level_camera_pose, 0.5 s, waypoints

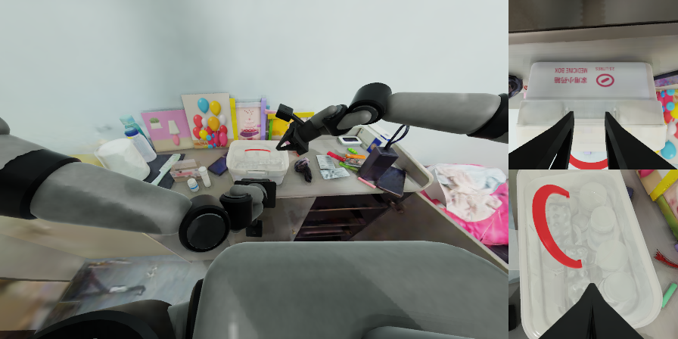R 79 301 390, -67 71 21, 26 -4 96, 0. L -1 350 265, 4 65 76, -100 -1 5, 27. Base. Camera 439, -2 72 69, 100 2 0
R520575347433571521526496596000 L500588316504565576400499505027 B500500500

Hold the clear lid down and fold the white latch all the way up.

R523580346435574519528500596000 L500586320503565576400499505025
